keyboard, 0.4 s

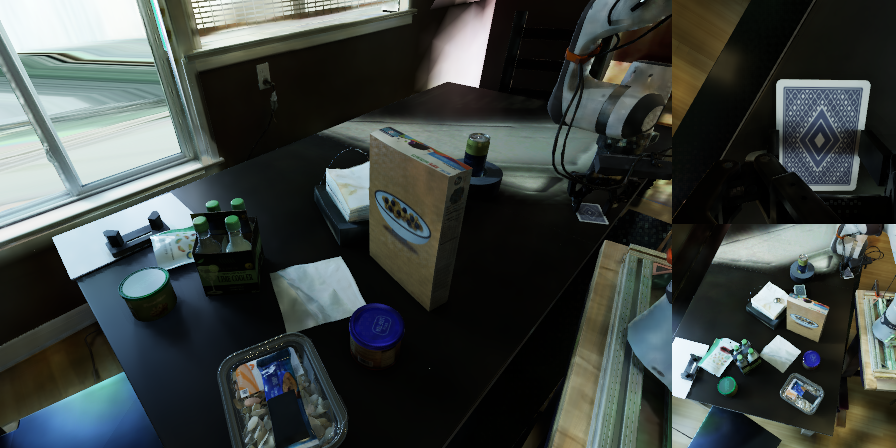R 616 538 766, 0 100 1, -96 0 28, 62. Camera 545, -2 59 81, 100 4 0

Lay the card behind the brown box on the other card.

> r13
